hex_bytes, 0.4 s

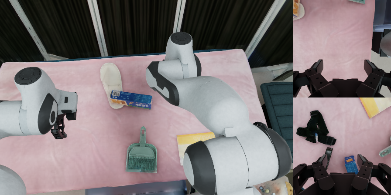R 114 981 535, -1 100 -2, -45 -2 -89, 64. L -301 896 328, 2 100 -5, 5 -5 -100, 85. Camera 1181, 0 90 44, 100 -1 0

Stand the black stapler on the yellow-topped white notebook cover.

6786CB950808806940405800800800800800800003
